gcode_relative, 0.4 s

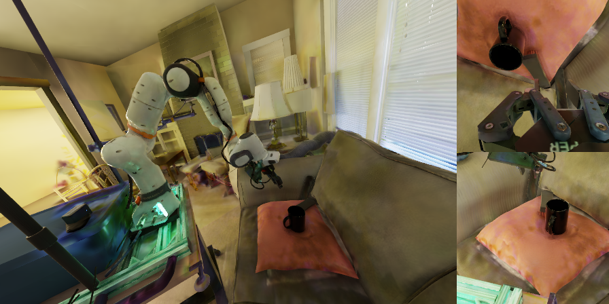R 579 -119 316, 34 -6 -94, 14 99 -1, 46. Camera 198 -647 797, 27 90 -34, 90 -36 -25

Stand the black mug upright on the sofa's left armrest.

G91 G1 X4.9 Y-31.0 Z-51.0 A0.2 B-0.5 C-0.9 S46.4
